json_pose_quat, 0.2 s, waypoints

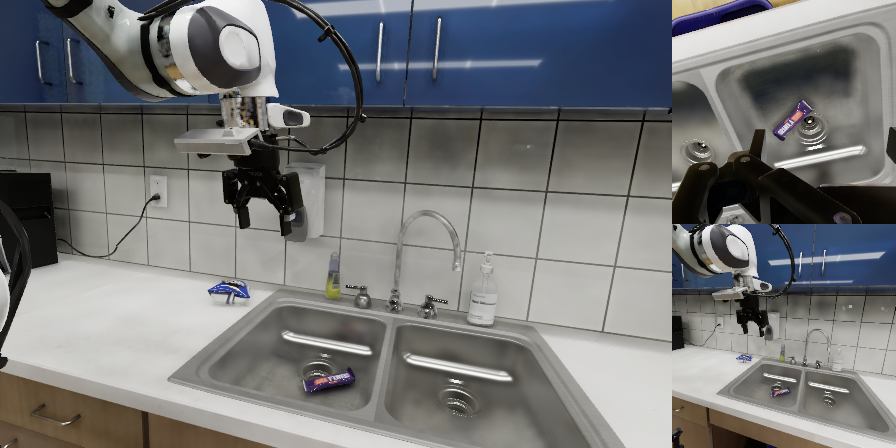R 414 -90 321, 19 -5 -98, 23 97 0, 88. Camera -95 -349 433, 95 25 -16, 26 -96 5
{"arm": {"position": [0.414, -0.090, 0.321], "rotation": [0.095, 0.115, 0.989, -0.013], "gripper": 0.088}}

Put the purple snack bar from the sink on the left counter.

{"arm": {"position": [0.448, -0.101, 0.291], "rotation": [0.093, 0.121, 0.988, -0.010]}}
